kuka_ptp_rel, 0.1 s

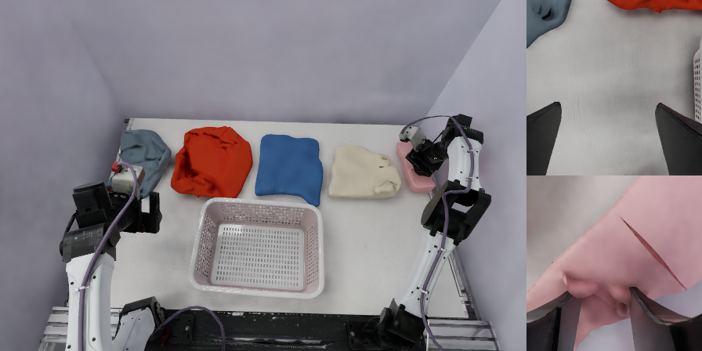R joints -23 147 138 -65 -18 -76, 518 -507 52, 38 18 -91, 78 -59 21, 43. L joints 18 52 51 -45 17 16, 249 342 193, 73 -8 -68, -10 -99 0, 88. Camera -89 23 926, 54 1 -84, 3 -100 1

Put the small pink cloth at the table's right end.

R: PTP_REL {A1 -0.03, A2 -0.16, A3 -0.30, A4 0.13, A5 -0.01, A6 -0.03}
R: GRIP(0.0)
L: GRIP(88.0)
